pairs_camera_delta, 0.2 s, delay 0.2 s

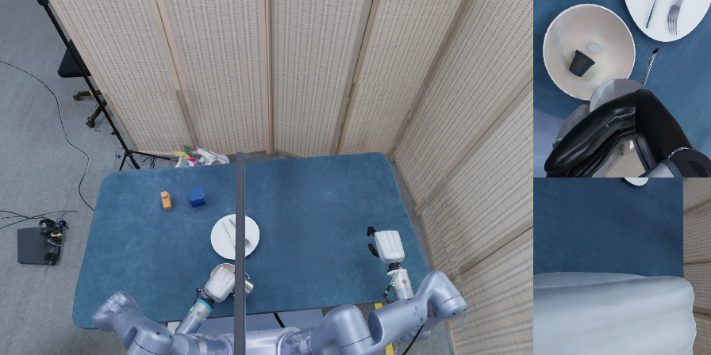R 358 218 1135, -49 6 87, -13 -99 -1, 26, tips -13 100 107, -31 124 131, -29 79 78, -42 81 65, -57 77 56. L -118 373 1176, 38 29 88, 62 -79 -1, 64, tips 14 81 126, 30 136 145, 31 72 91, 42 74 73, 59 72 66. Camera 1301, -1 -55 -83

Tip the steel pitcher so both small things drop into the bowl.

R: position x=+0 y=+0 z=+0 rotation rx=-0.1 ry=-0.1 rz=+0.0 grip=+4 thumb thumb_x=+0 thumb_y=+0 thumb_z=-1 index index_x=+0 index_y=+0 index_z=+0 | L: position x=-52 y=-24 z=-17 rotation rx=+6.7 ry=-10.3 rz=+6.1 grip=-46 thumb thumb_x=+0 thumb_y=+0 thumb_z=+0 index index_x=+0 index_y=+0 index_z=+0
